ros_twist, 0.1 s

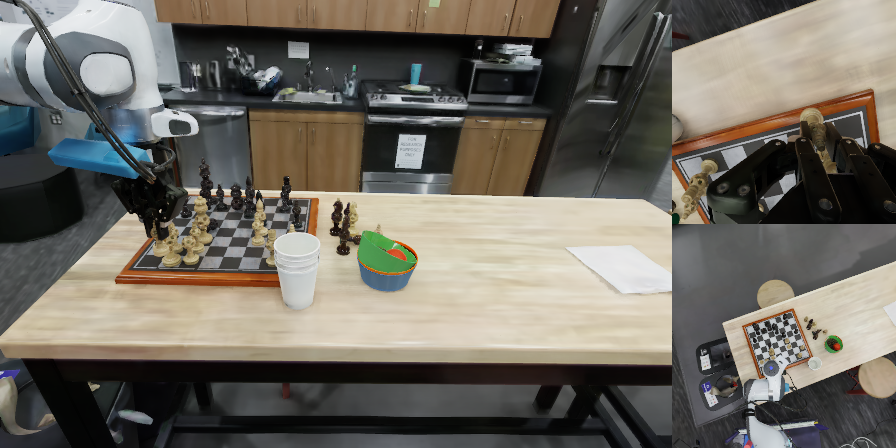R 414 -47 128, -4 1 -100, 10 100 0, 20. Camera -68 -456 467, 85 16 -49, 21 -98 3

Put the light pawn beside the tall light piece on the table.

twist: {linear: {x: -0.036, y: 0.015, z: -0.107}, angular: {x: 0.00, y: -0.01, z: 0.29}}
gripper: {position: 0.000}
